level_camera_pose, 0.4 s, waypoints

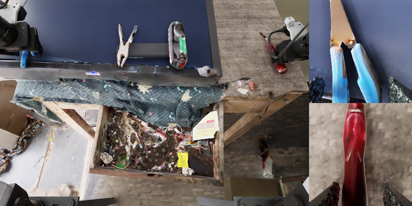R 456 533 437, -2 95 30, 99 -3 16, 48. L -381 430 385, -5 96 28, 99 1 15, 68. Camera 557, 0 90 44, 100 0 0
R614633359498595530599497516048 L405607346495596528599501515068

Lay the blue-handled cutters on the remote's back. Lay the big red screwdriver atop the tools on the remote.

R613635360497596529599498517048 L405608346495596528599501515068
